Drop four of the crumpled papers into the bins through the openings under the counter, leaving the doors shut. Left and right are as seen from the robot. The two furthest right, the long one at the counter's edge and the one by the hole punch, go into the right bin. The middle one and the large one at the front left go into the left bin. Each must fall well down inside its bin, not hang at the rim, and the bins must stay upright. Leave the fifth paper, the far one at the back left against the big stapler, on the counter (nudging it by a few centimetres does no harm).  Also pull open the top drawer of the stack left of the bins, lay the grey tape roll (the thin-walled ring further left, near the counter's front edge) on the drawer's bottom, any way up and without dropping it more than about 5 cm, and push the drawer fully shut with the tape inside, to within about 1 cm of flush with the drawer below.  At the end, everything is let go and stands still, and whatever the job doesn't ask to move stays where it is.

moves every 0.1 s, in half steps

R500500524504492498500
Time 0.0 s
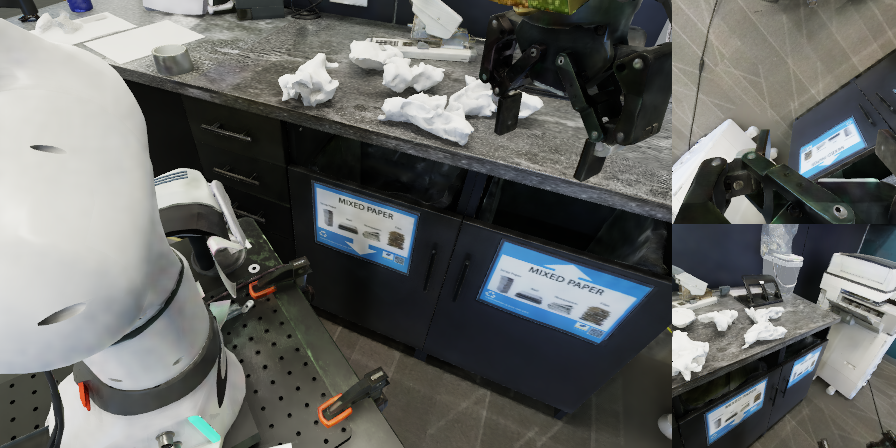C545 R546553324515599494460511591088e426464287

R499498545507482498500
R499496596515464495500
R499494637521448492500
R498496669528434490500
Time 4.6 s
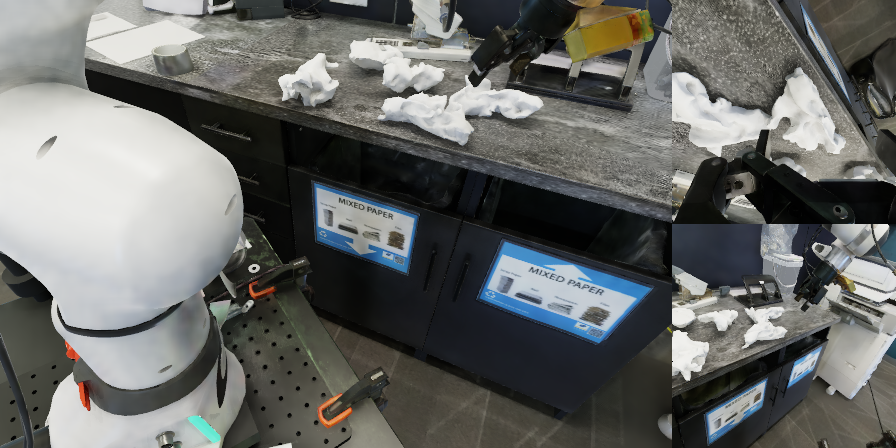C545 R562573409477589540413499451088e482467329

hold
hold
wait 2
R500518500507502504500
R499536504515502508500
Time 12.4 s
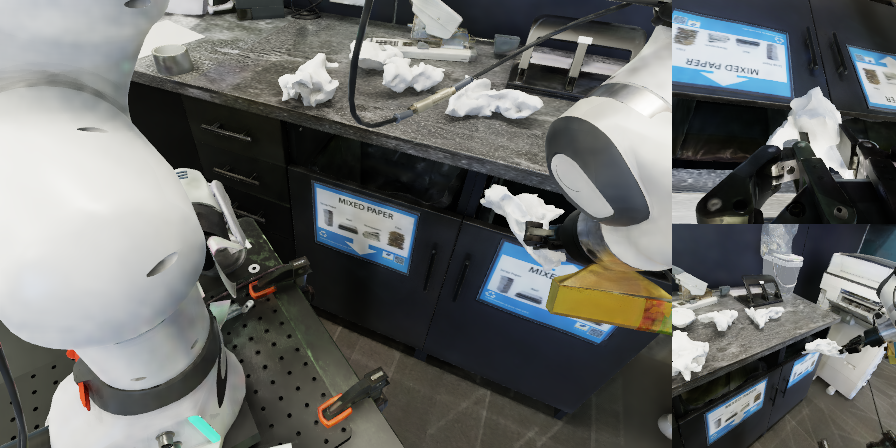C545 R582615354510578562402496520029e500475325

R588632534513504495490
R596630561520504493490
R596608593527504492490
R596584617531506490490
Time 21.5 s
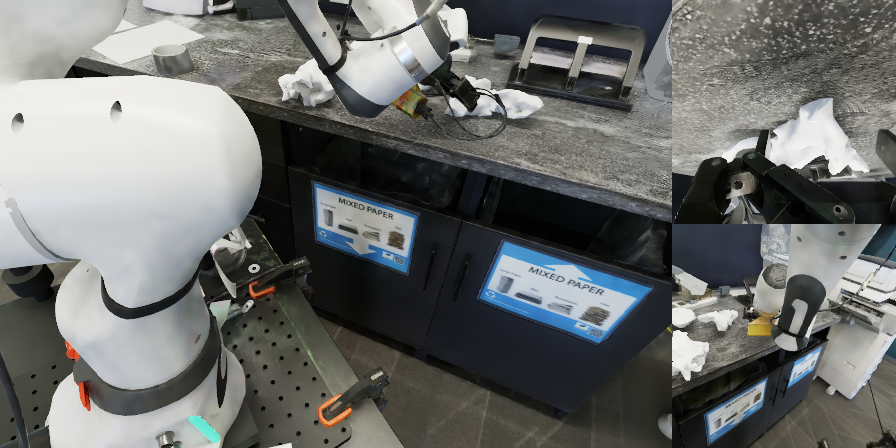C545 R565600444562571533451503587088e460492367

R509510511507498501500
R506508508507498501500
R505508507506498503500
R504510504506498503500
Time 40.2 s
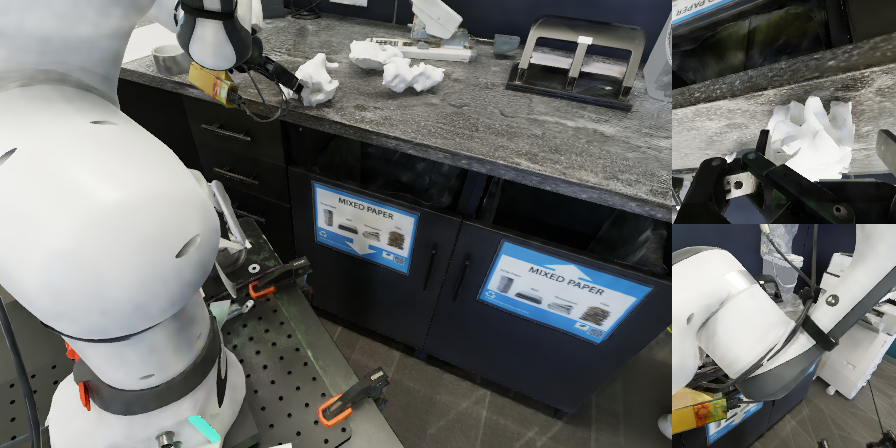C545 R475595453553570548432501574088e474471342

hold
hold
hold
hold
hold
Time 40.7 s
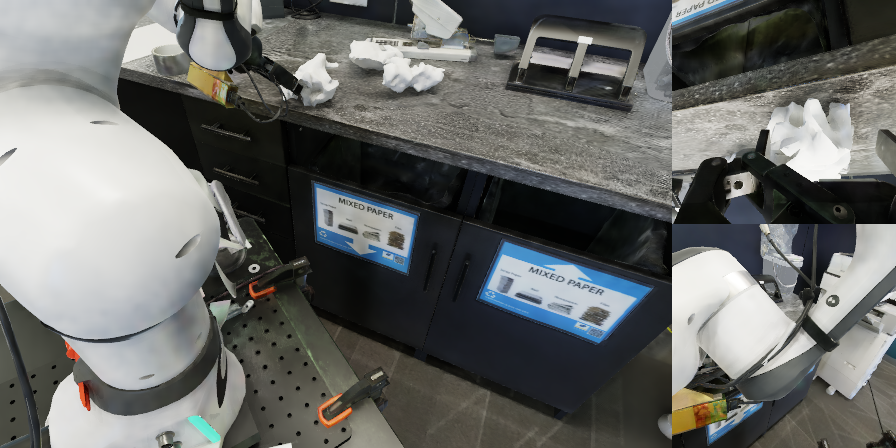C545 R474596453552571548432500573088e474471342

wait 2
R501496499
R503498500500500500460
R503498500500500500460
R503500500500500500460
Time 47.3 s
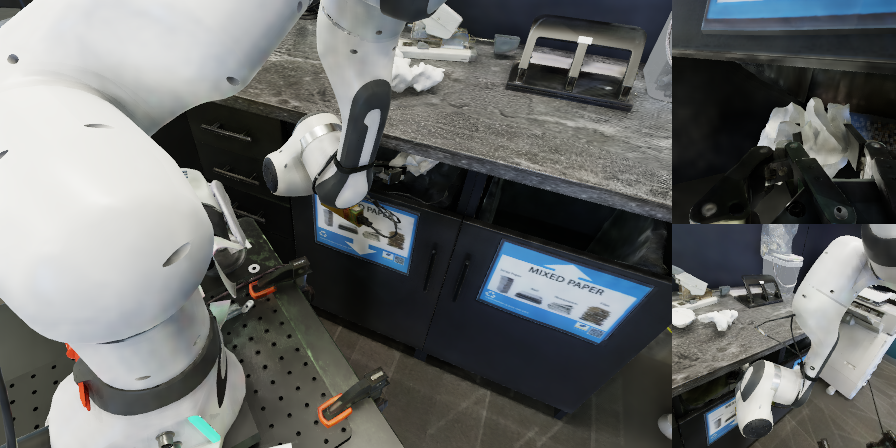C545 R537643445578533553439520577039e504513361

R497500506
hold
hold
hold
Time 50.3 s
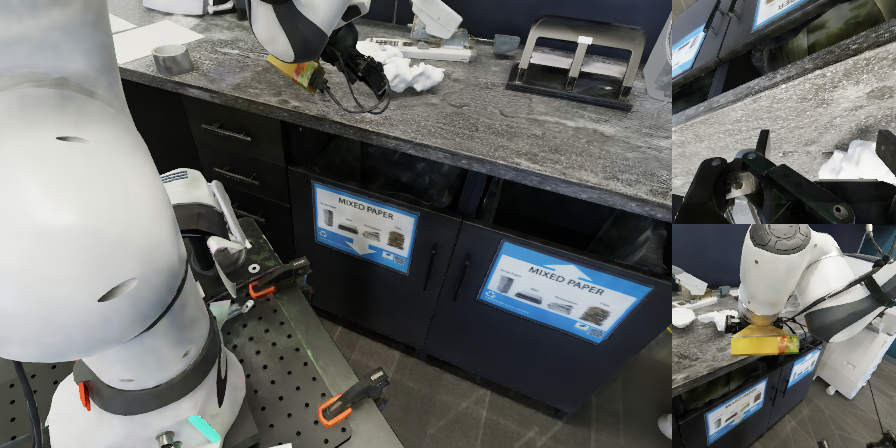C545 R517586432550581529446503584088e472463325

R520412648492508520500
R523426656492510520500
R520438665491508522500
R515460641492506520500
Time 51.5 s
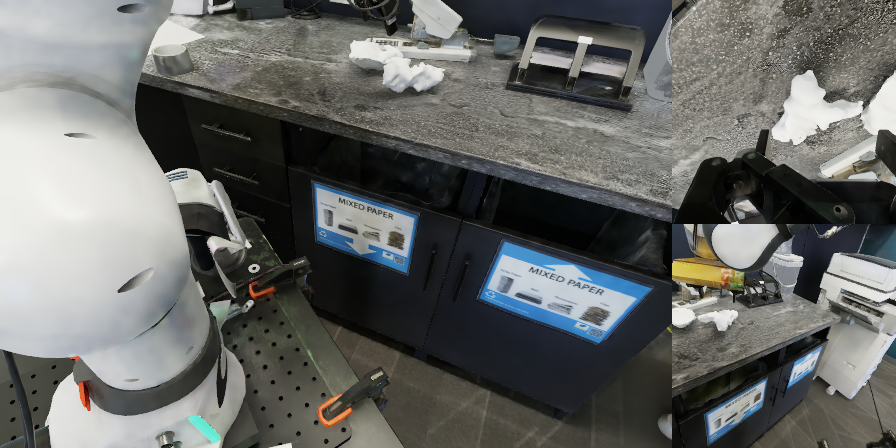C545 R523571464541589522454500589088e485473338

R494494503
hold
hold
hold
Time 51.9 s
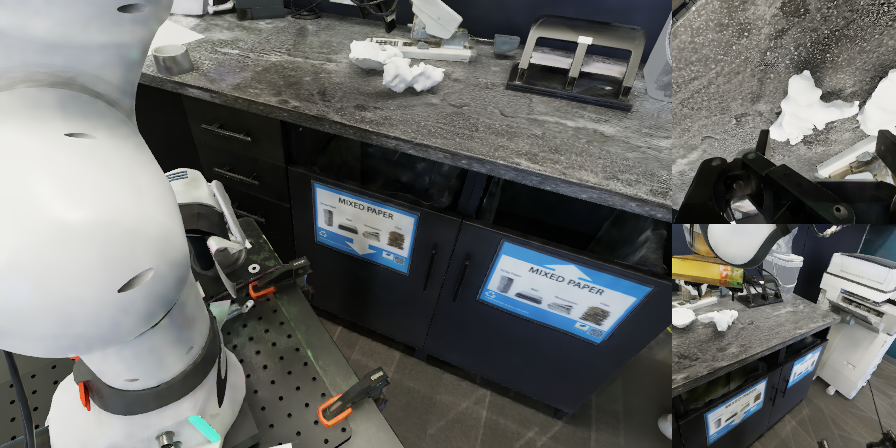C545 R522570464540589522453500588088e485473338

hold
R504522501505500491500
R507542501509500481500
R512572505517500469500
R509596508524500462500
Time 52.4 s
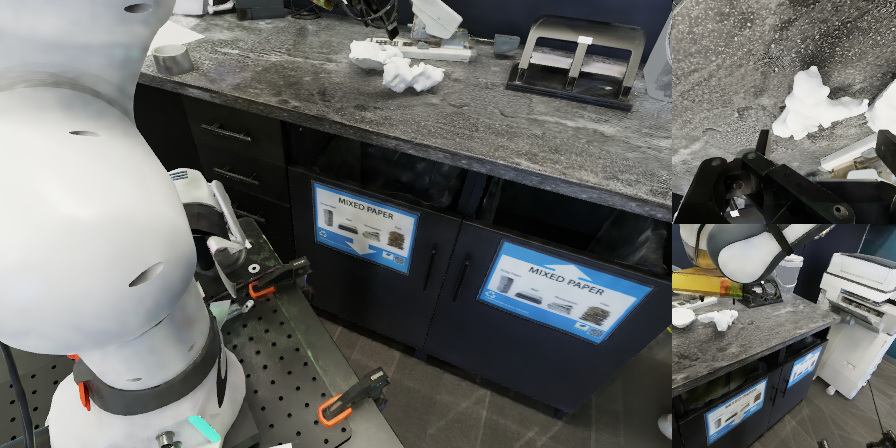C545 R525575464550584523453503588088e485474340

R510606512525498466500
R513604515524498473500
R522588523520498483500
R530576527517496491500
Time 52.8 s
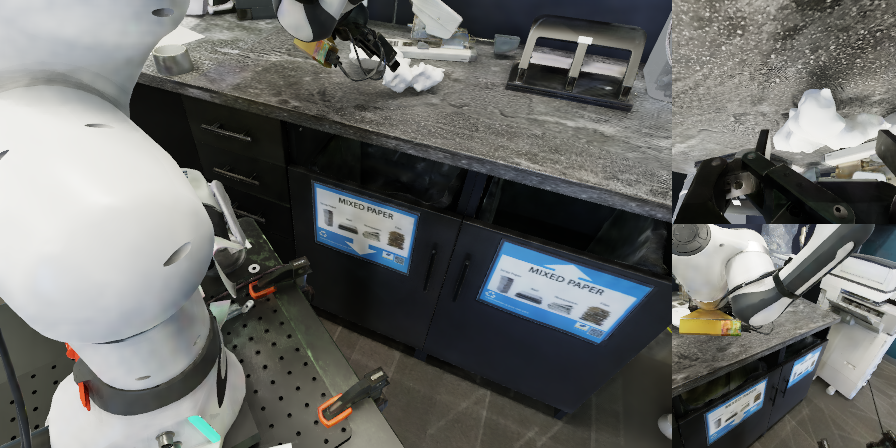C545 R528590465562573529454504588088e487480347

R531558531513496495500
R531548537511496499500
R517532532509496502500
R505520527509496502500
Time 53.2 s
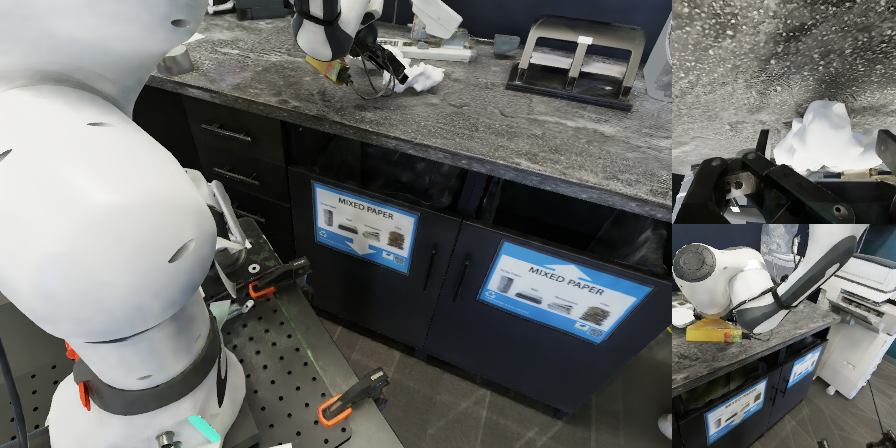C545 R533597467564571530454504589088e490485351

R495510520509496502500
R491504516509496502500
R491502513509496502500
R492502509509496502500
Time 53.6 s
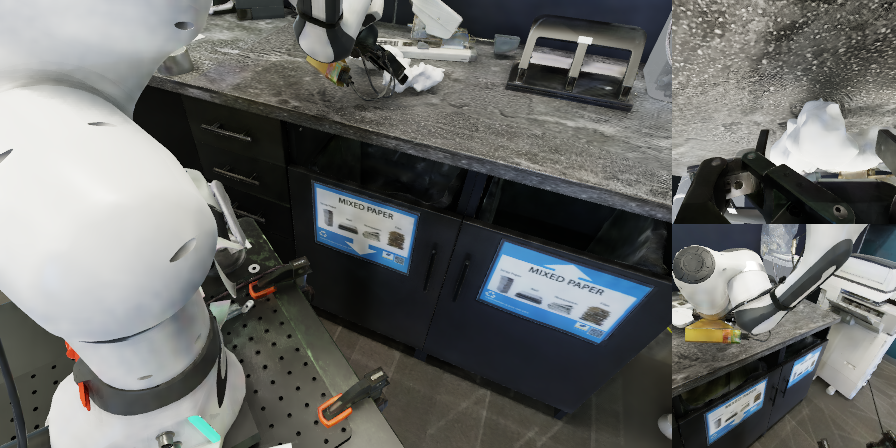C545 R533597469563571532453502588088e491486351

R495504506506496503500
R496504502
R496502499
R497502497
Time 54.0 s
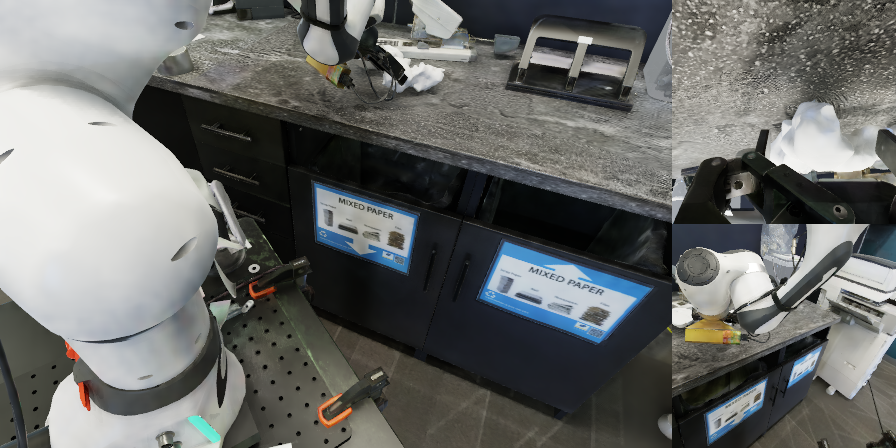C545 R533598470562570534452500588088e491486352

R497500497
hold
R498500496
R498500496
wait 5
R501498499500500500460
R501500499500500500460
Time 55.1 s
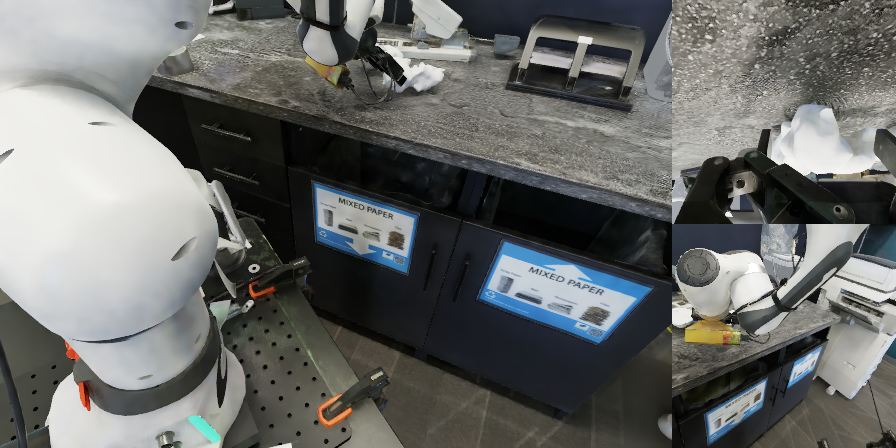C545 R533598470562571534452500588081e491486352

R503500500500500500460
R503500500500500500460
R506502500500500500460
R506502500500500500460
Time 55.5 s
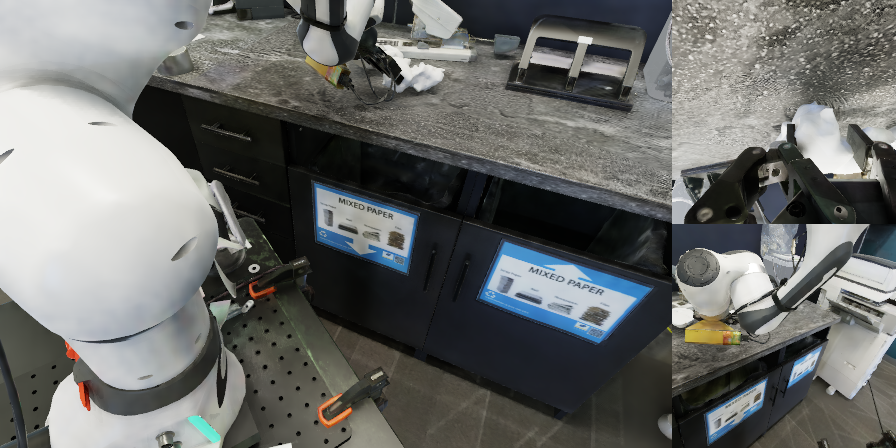C545 R533598470562571534452500588043e491486352

R504504501500500500460
R504504501500500500463
R501486499500500500471
R501470496500500500476
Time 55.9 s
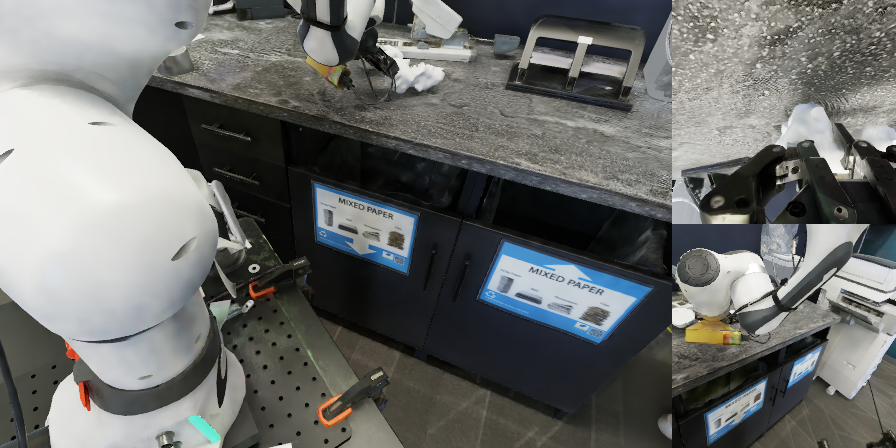C545 R533598470562570534452500588023e490485351

R493444480500500500478
R486420465500500500478
R479424454499500501478
R479434449
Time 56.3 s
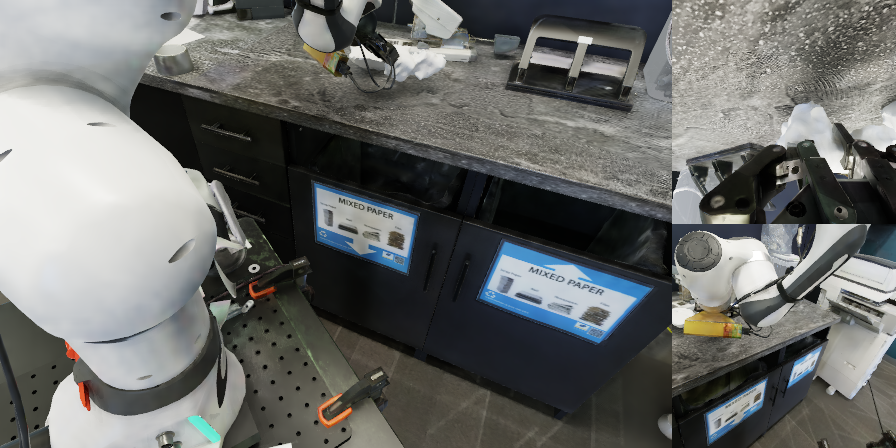C545 R532589468563569535453498588023e488481348

R484460455
R490480466494498500490
R493494478493498502490
R495500485494498503490
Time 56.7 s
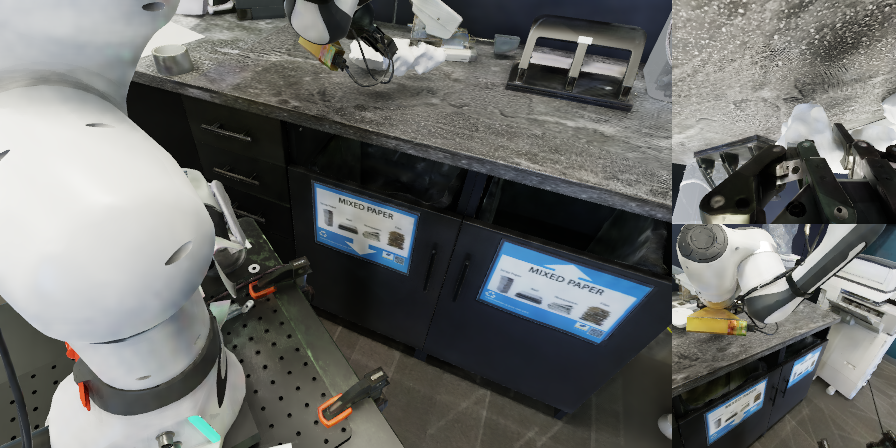C545 R530586464563569535453499588023e485477344

R497498492
R498496493
R500494494
R498496496
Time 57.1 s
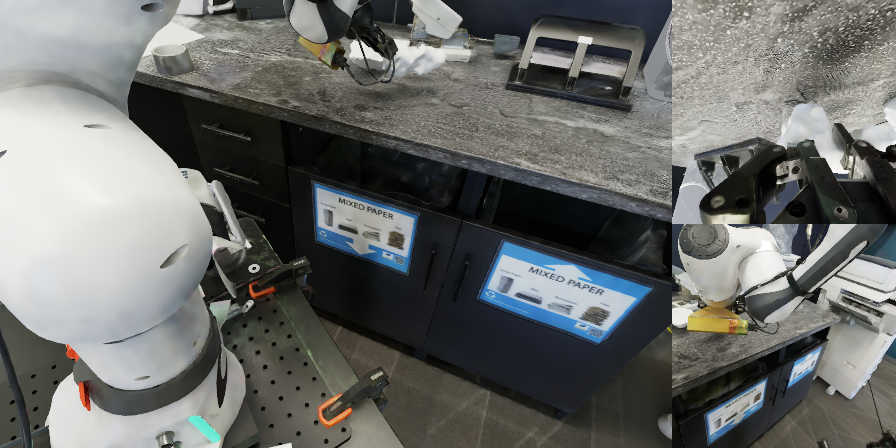C545 R530586463562570534452500588023e486476343

R497498497
hold
hold
hold
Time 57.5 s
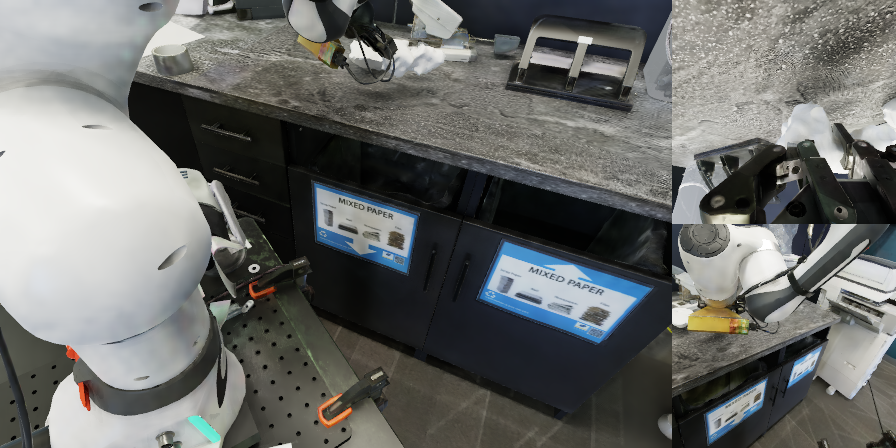C545 R530585463562571534452500588023e485476343

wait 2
R496498478
R488496454
R473492405499496501490
R460486366500496503490
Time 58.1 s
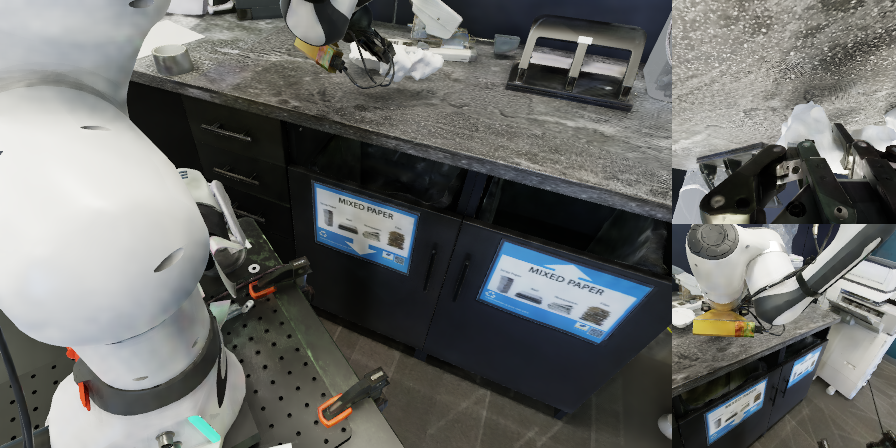C545 R528586457560572534450501587023e483473339

R453478332500496503490
R449472313501496501490
R446468304500496500490
R444468300501496499490
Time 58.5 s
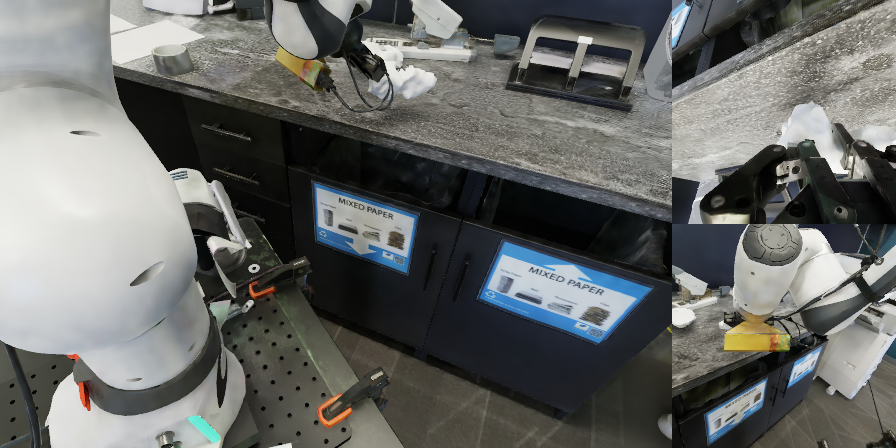C545 R520585433556575535446500584023e471463325

R446480301501496499490
R450492303500494500490
R458534324496492499490
R467572346493490499490
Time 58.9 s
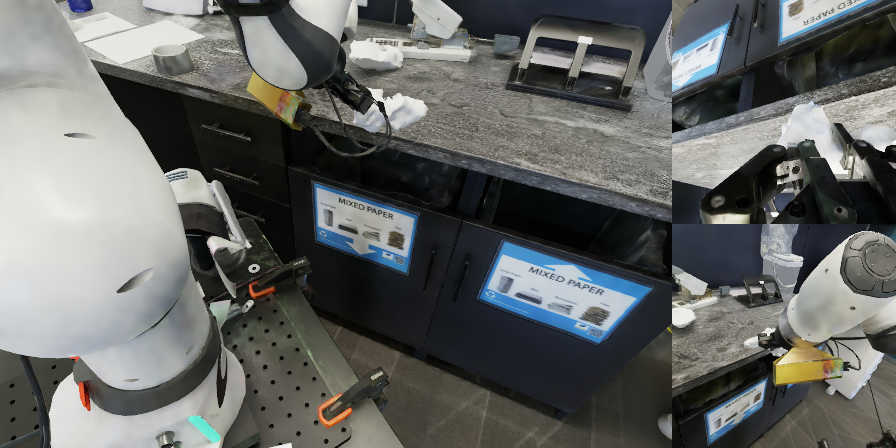C545 R512588405554577535442503581023e456458312

R480598395492490500490
R490612440493490505490
R503610479493490505490
R510614501493492505490
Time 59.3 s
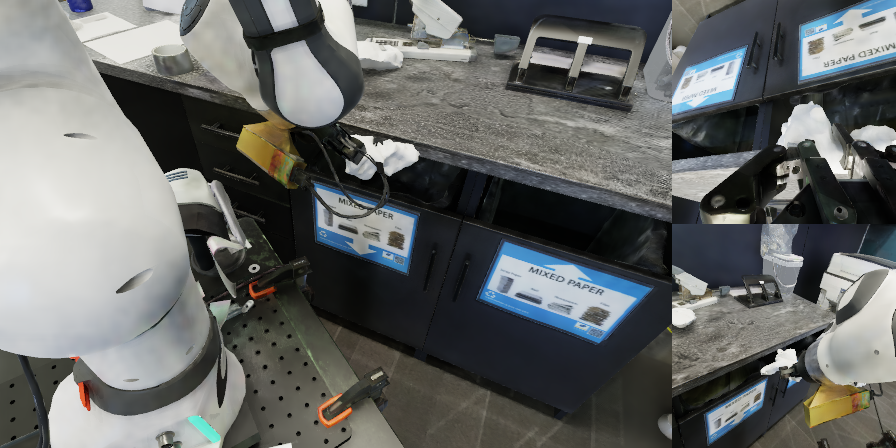C545 R509602391551579534437508577023e460459314

R517630520494490503490
R521644536494490500490
R533652568501490493490
R541656594505490488490
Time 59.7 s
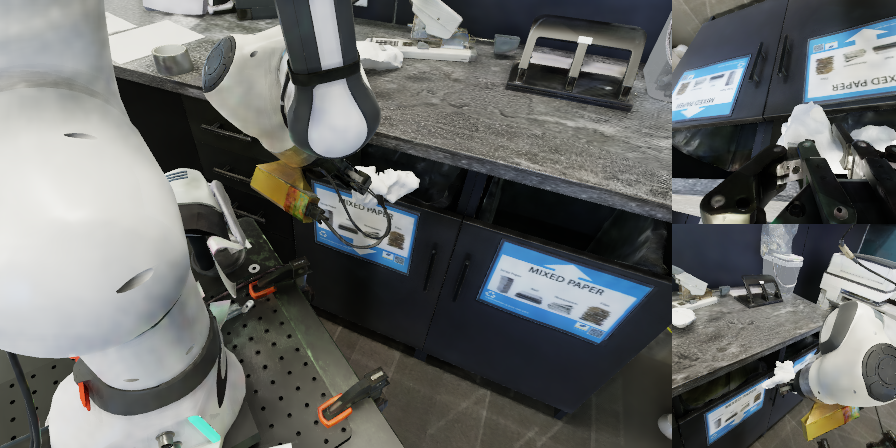C545 R512618391553578533433514573022e476465326

R550638627515492481490
R554620649522496476490
R560598663526498472490
R561580667530498470490
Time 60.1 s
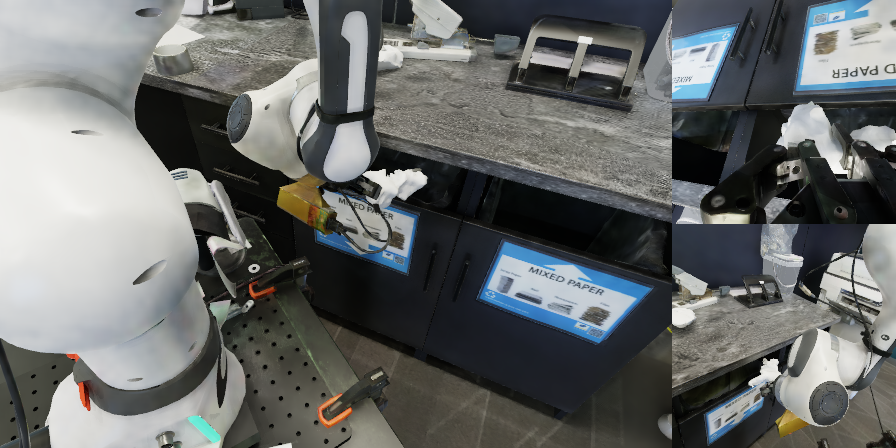C545 R521631408562567539434518573022e492479341

R564570670531498469490e573640601
R567566667531498466490e562646595
R567566664531498466490
R564566661531498466490
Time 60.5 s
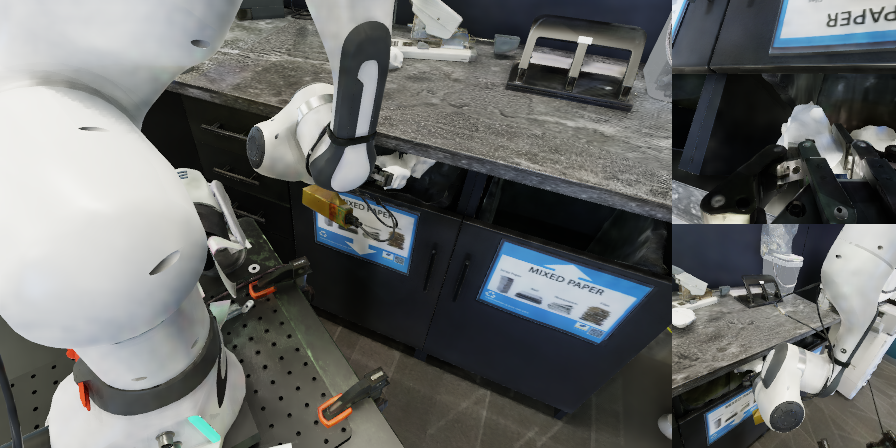C545 R531636429573550547437520575022e500494352

R550560638526498472490
R539554614522498476490
R523542578515498484490
R511528553511496488490
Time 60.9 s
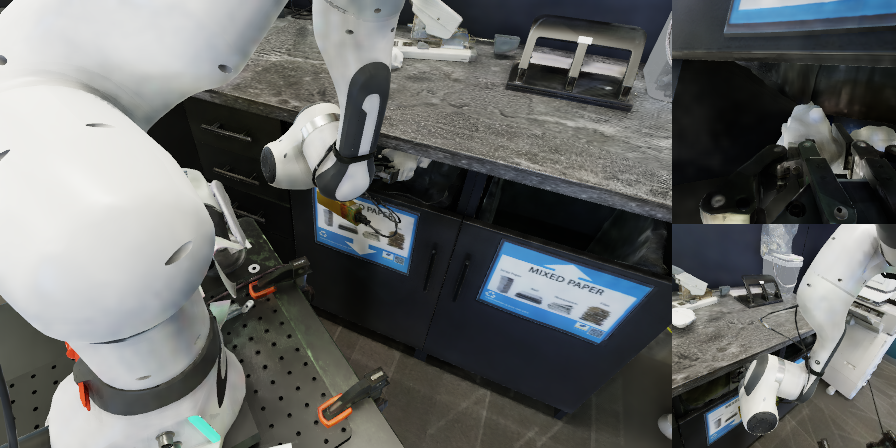C545 R536642441577539550440520577022e502507360

R505518537508496494490
R501510528507496493490
R501508525505496494490
R500508524505496494490
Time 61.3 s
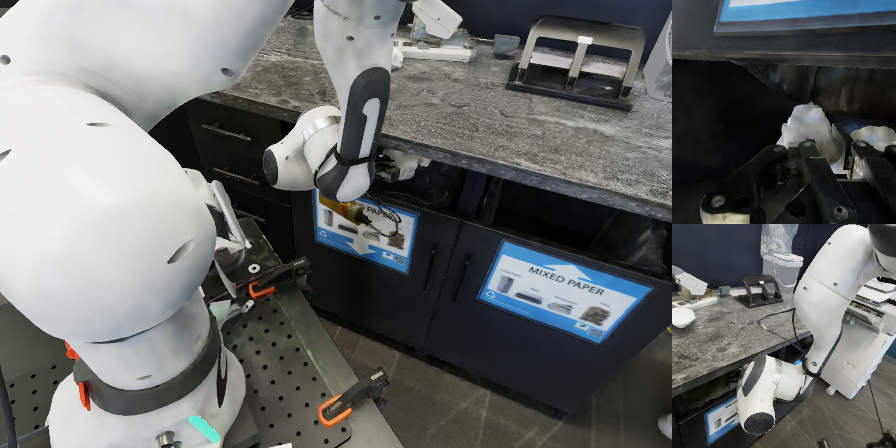C545 R537642443578537551440520577022e502509361

R498510520504496496490
R496510513506498497490
R499508507
hold
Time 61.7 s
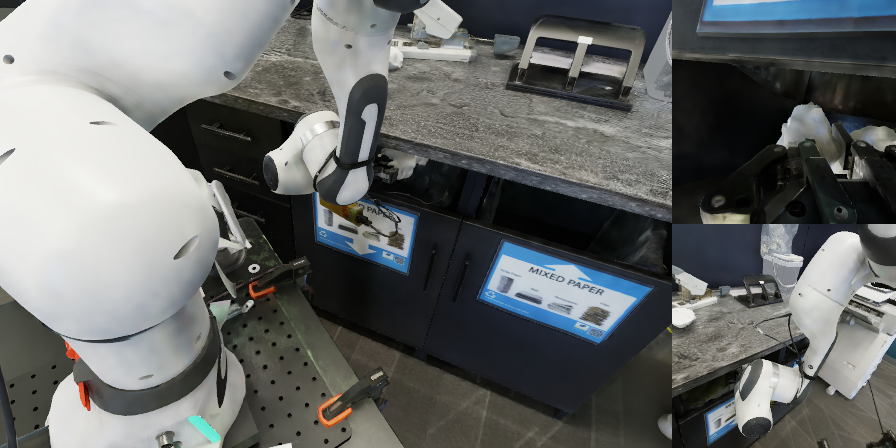C545 R537644445578535553439521576022e502512362

hold
R501496499
R500494497
R500494497
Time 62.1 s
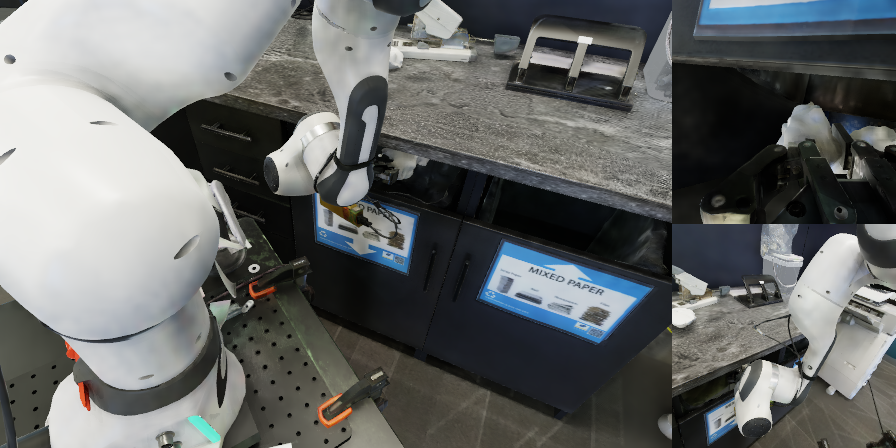C545 R537644446578535553439519577022e502513363

R500494497
R500494497
R500494497
R500494497
R500496497
R498494496499498501514
R498494496499498501513
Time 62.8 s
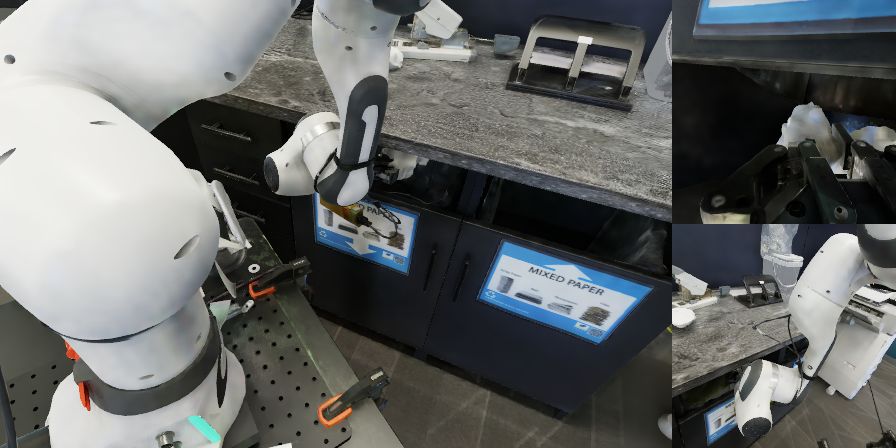C545 R537644446578534553439519577025e502512363

R497496494499498501513
R497498492499500501506
R497500492
R497502492
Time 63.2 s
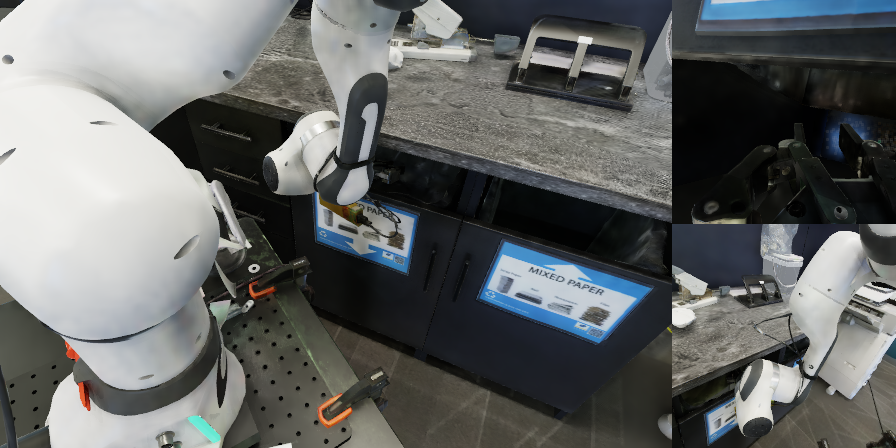C545 R536643445577534553439519577035e501511362

R483496474495500506500
R470490456492500512500
R441478416484500523500
R418468382479502532500
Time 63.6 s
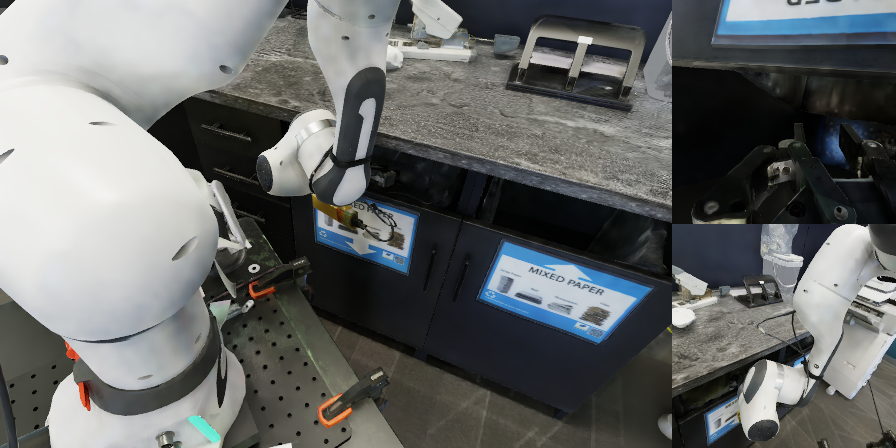C545 R532643439575540552437519575035e501506360

R396452365466496534500
R382440360458490532500
R388434400445474512500
R398434445439460496500
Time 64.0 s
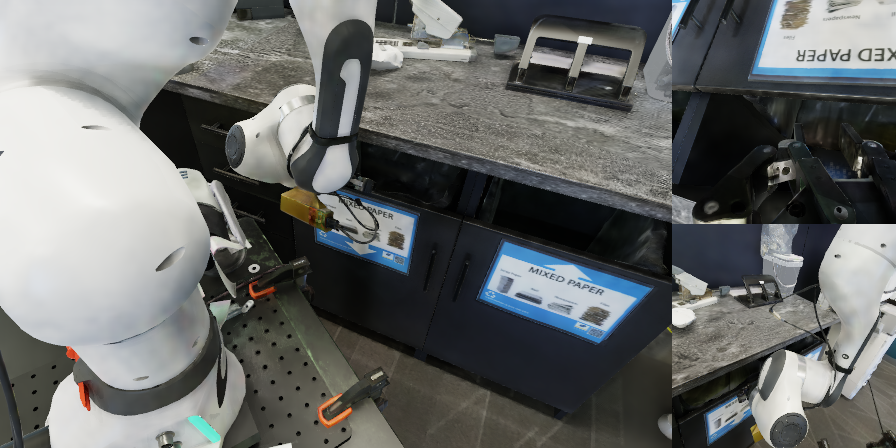C545 R516638422565560546429525566035e496490352

R412440490437448483500
R417448517434440478500
R418456531435438476500
R415462536438438476500
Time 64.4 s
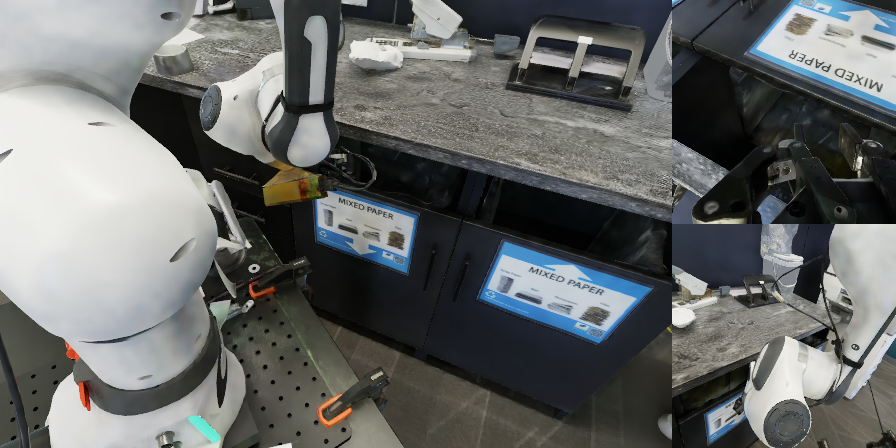C545 R504631422559568543419549532035e487481348

R395464547442434474500
R377466558444430473500
R347470569453428474500
R328472576462428476500
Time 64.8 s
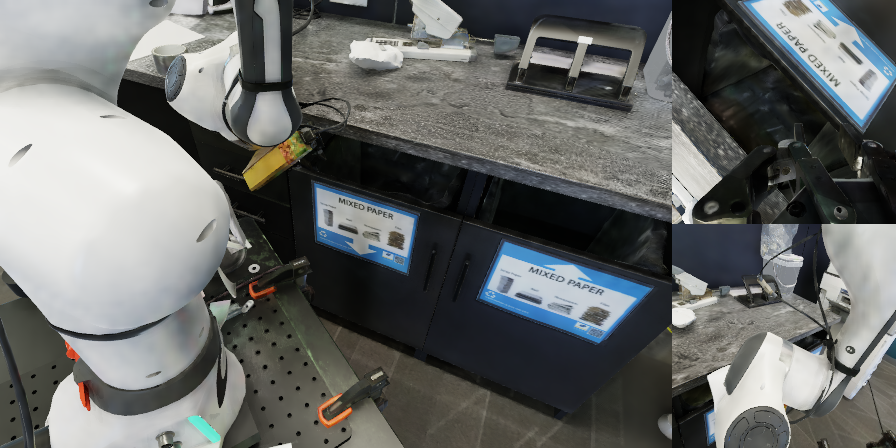C545 R485626429554571545424564490035e478478350

R317478576472430480500
R314484576479434481500
R317488576484438482500
R318494578485440484500
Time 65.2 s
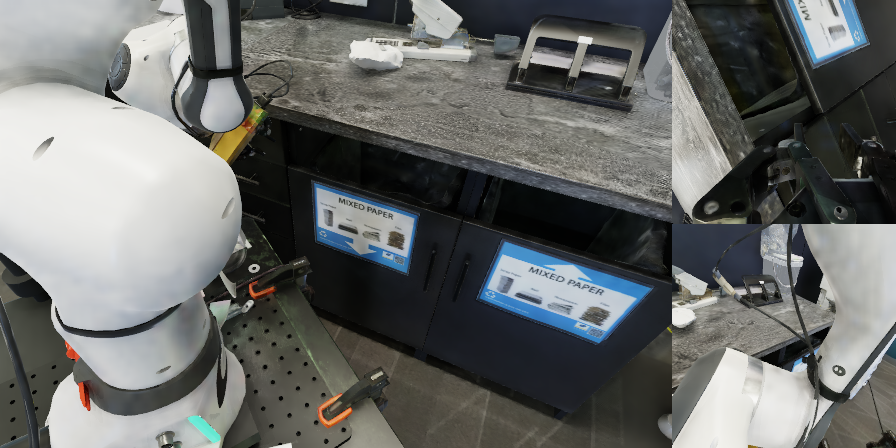C545 R458622438543571555439568460035e470478353

R317500579485444484500
R317506579485444484500
R344520585491454483500
R374532591496462480500
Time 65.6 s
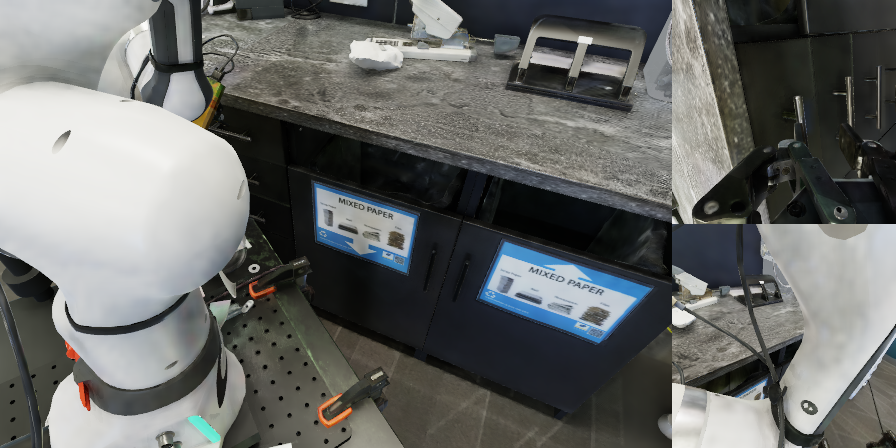C545 R433620447533570563459571443035e464481357

R422546589501476482500
R455556588504484484500
R483564584505490488500
R497568584504494490500
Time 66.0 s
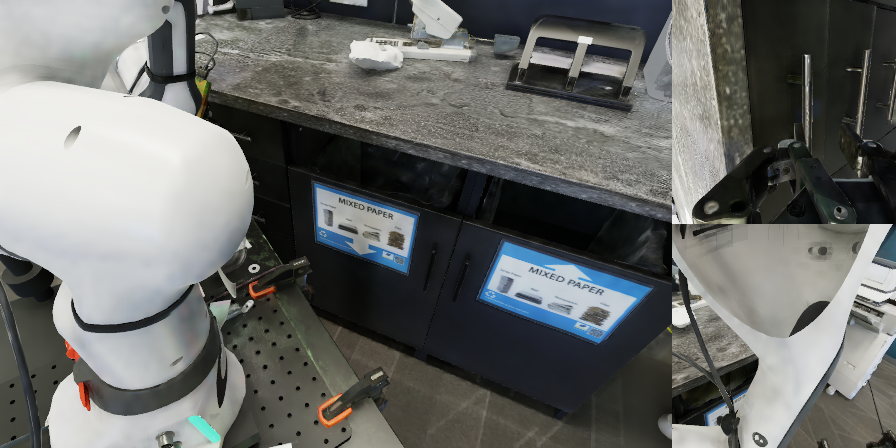C545 R427624456532566568469575442035e461489365

R505568580501496493500
R508568578
R509564573
R506562568
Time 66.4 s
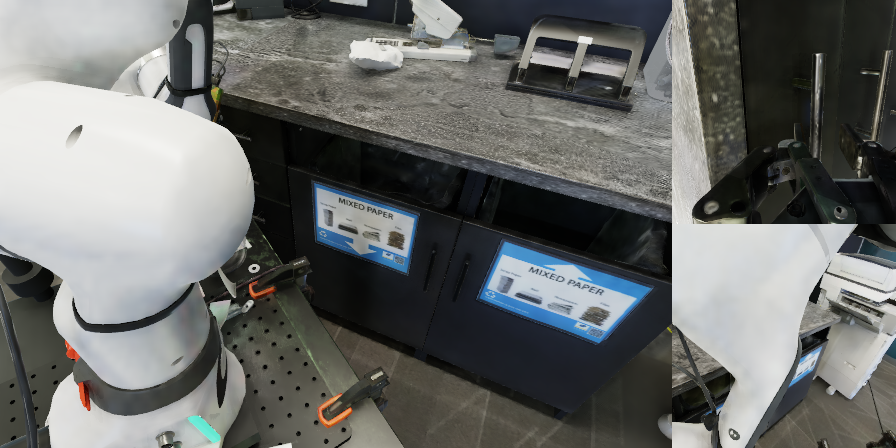C545 R430631464533564569471577443035e463497370

R500548551
R490536537
R487526526
R484518521
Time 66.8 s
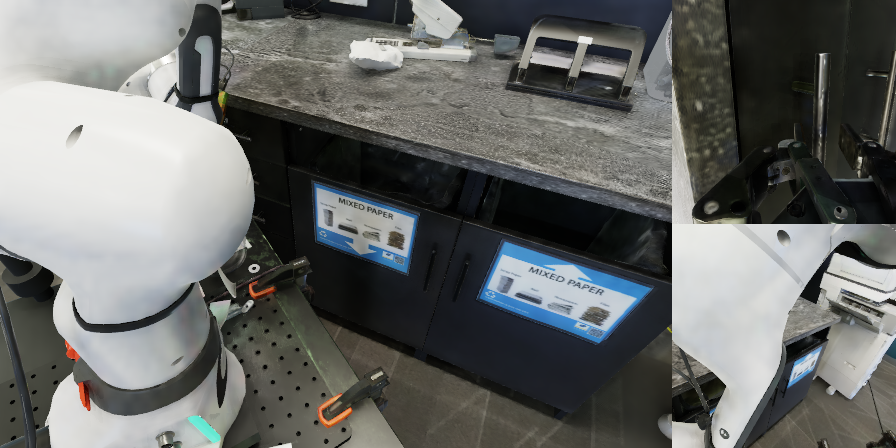C545 R431634468534564569471577443035e463501373

R485516519
R487516518
R489516515
R493514510
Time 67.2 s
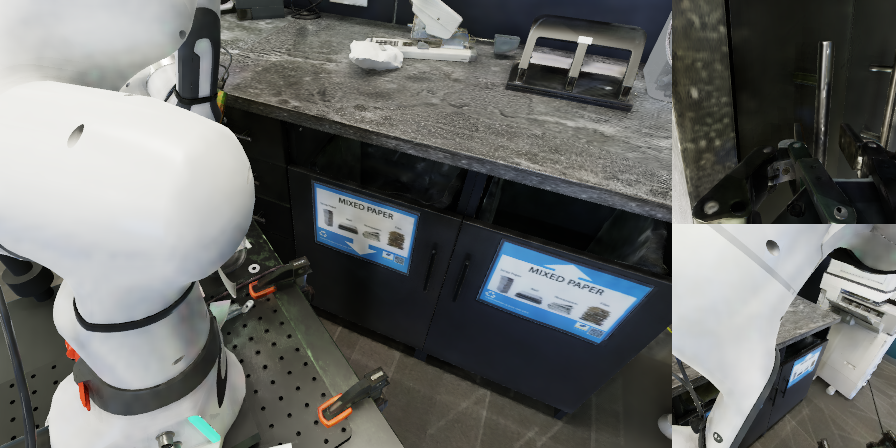C545 R430635470533564569472577442035e463503374

R496510504
R499504501
hold
R501496499
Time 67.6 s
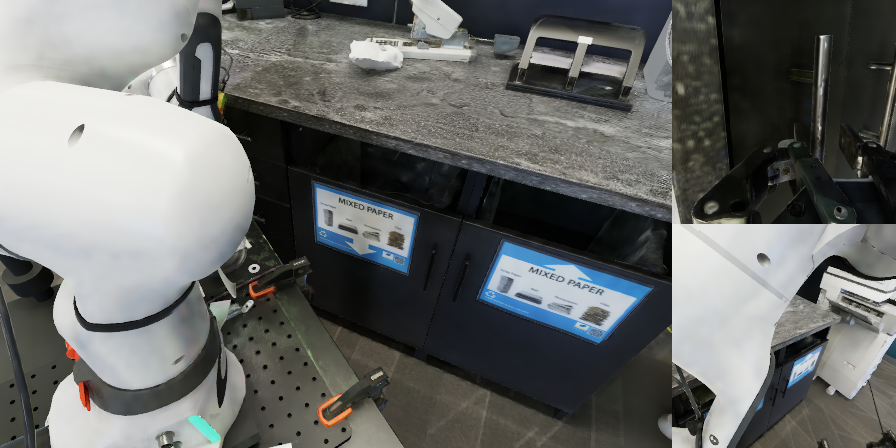C545 R429637470533565569472576442035e463504374

R501496496
R501496496
R503496497
R503496497
R503496497
R503496497
R503496497
R504496496500500500466
R504496496500500500466
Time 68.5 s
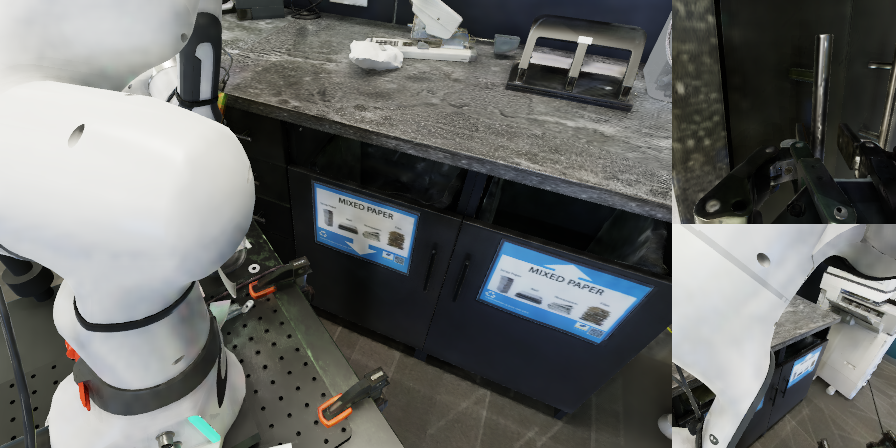C545 R429637470533565569472576442027e463504374

R505496494500500500469
R505496494500500500479
R495502476496500502488
R487502461490500505488
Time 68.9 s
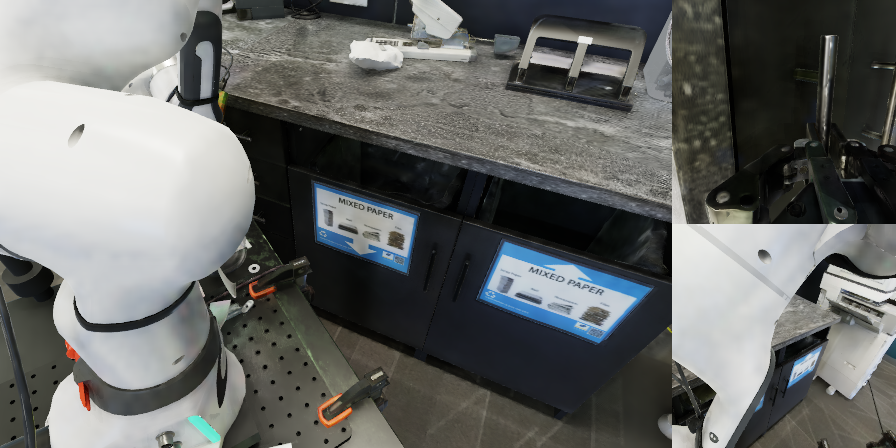C545 R429636471533565569472576442013e463503374

R473502432483500509488
R457504404475500512490
R442504374470500516490
R432504352465500517490
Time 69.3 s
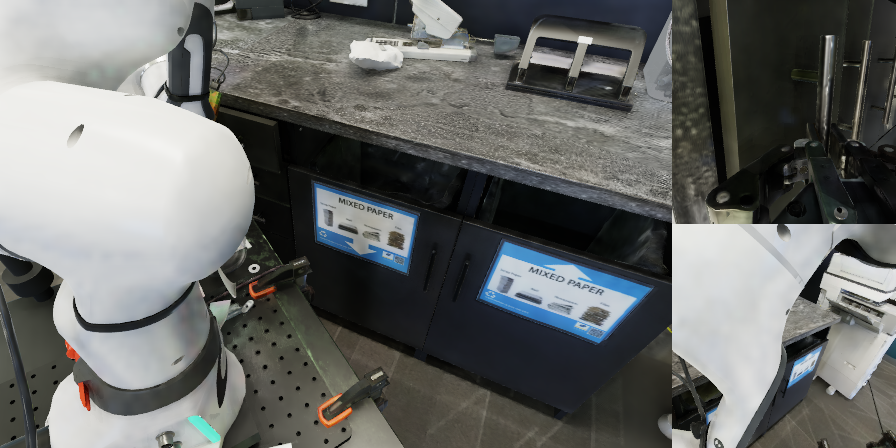C545 R425636462530572562469569435013e462500372

R426504341465500517490
R423504335464500519490
R431504347468498517490
R437504361470498516490
